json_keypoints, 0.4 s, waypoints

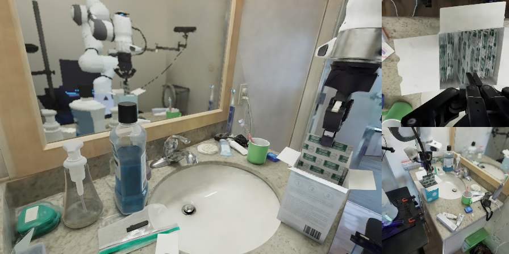R 336 -22 218, 2 0 -100, -1 100 0, 2. Camera 285 466 366, 66 -67 -34, -70 -71 6
{"arm": {"points": [333.7, -22.4, 337.9, 336.2, -33.2, 217.9, 335.9, -11.0, 217.9]}}

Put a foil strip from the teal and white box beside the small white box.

{"arm": {"points": [329.4, -22.1, 417.9, 329.1, -32.4, 297.9, 328.8, -12.0, 297.9]}}
